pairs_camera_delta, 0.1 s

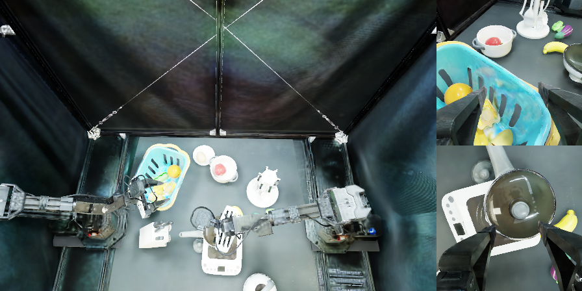R 10 320 1077, -27 36 89, 28 -86 43, 51. L -208 177 1120, 86 -17 48, 39 82 -42, 63. Camera 1240, 1 -44 -90

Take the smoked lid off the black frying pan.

R: position x=-4 y=+2 z=+18 rotation rx=-0.4 ry=+0.1 rz=+0.4 grip=-1 | L: rotation rx=+0.0 ry=+0.0 rz=-0.1
